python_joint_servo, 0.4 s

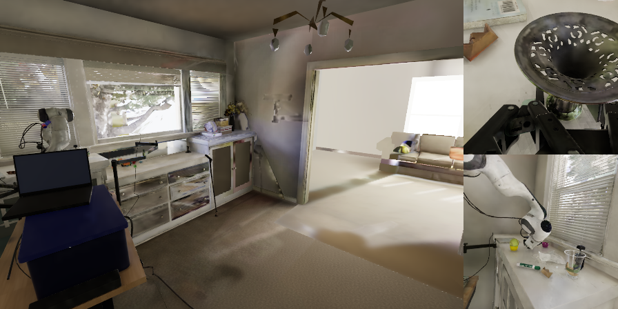R joints -9 11 18 -130 68 120 49, 494 264 26, -6 84 -54, 100 7 -1, 49. Camera -2048 -81 601, 79 -56 -25, -58 -82 0
arm.servo_j([-0.163, 0.185, 0.321, -2.266, 1.184, 2.086, 0.849])
arm.gripper.move(0.049)

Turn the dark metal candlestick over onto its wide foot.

arm.servo_j([-0.160, 0.206, 0.326, -2.252, 1.191, 2.088, 0.834])
arm.gripper.move(0.009)
